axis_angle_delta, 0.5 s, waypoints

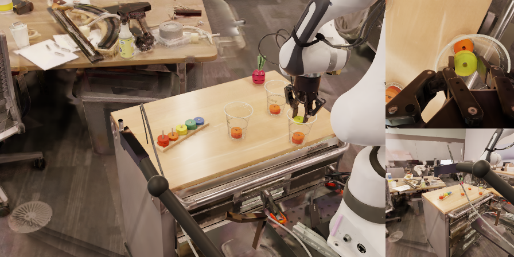R 429 -129 95, 2 1 -100, -92 -38 -3, 36. Camera -492 669 913, 73 -34 -59, -42 -91 0

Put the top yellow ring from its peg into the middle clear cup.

position: -0.2 -0.3 -1.4; rotation: -0.14 0.70 -0.70 2.4; gripper: 5.0
